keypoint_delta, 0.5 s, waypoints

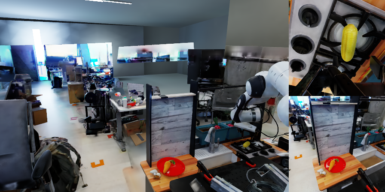R 788 614 1149, 23 95 20, -67 0 75, 58. Camera 691, 0 24 97, 100 0 0

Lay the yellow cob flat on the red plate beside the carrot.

R504561503502499496499498506
